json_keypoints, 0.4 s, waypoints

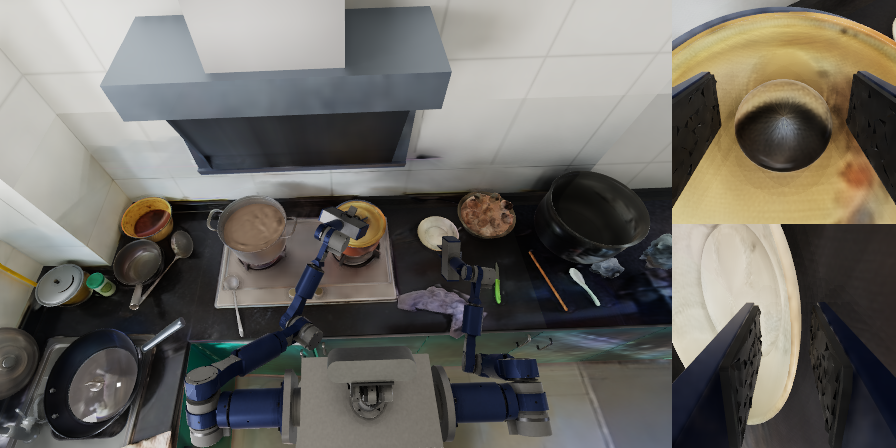R 603 -368 34, 68 -1 -73, -73 1 -68, 21. L 654 -23 220, 61 -41 -67, -56 -83 0, 58. Camera -86 47 1338, 54 1 -84, -2 -100 -3
{"right": {"points": [521.0, -367.1, 122.4, 617.7, -368.3, 48.5, 587.4, -367.9, 20.4]}, "left": {"points": [580.7, 26.3, 301.4, 632.4, -55.6, 220.5, 675.8, 9.2, 220.3]}}

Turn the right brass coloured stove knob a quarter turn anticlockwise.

{"right": {"points": [506.6, -366.8, 139.7, 607.5, -367.9, 69.7, 569.4, -367.5, 34.2]}, "left": {"points": [570.3, 31.6, 311.6, 619.5, -54.2, 230.8, 668.2, 18.4, 230.6]}}
